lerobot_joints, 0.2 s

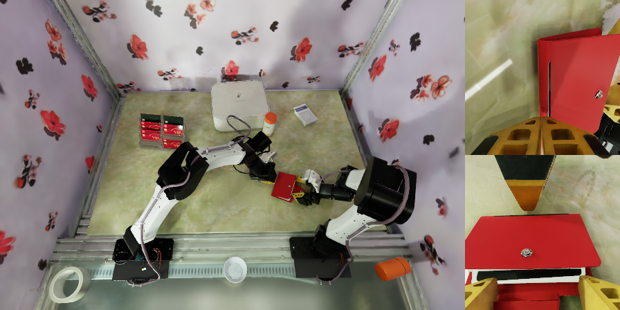R joints -27 95 28 -30 -59 -99, 219 -259 21, 34 79 -51, 92 -39 0, 59. L joints -52 135 99 -30 39 -35, 246 -166 19, -30 -63 -72, -28 -66 70, 0. Camera -113 -2 851, 50 -1 -86, -1 -100 0
{"right_j1.pos": -27.4, "right_j2.pos": 95.3, "right_j3.pos": 28.0, "right_j4.pos": -30.5, "right_j5.pos": -58.8, "right_j6.pos": -99.4, "right_grip.pos": 64, "left_j1.pos": -52.0, "left_j2.pos": 135.4, "left_j3.pos": 98.9, "left_j4.pos": -30.3, "left_j5.pos": 39.1, "left_j6.pos": -35.3, "left_grip.pos": 0}

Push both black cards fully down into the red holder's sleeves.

{"right_j1.pos": -25.0, "right_j2.pos": 94.2, "right_j3.pos": 25.8, "right_j4.pos": -26.3, "right_j5.pos": -59.3, "right_j6.pos": -94.9, "right_grip.pos": 65, "left_j1.pos": -52.2, "left_j2.pos": 137.4, "left_j3.pos": 100.3, "left_j4.pos": -29.4, "left_j5.pos": 38.9, "left_j6.pos": -35.7, "left_grip.pos": 0}
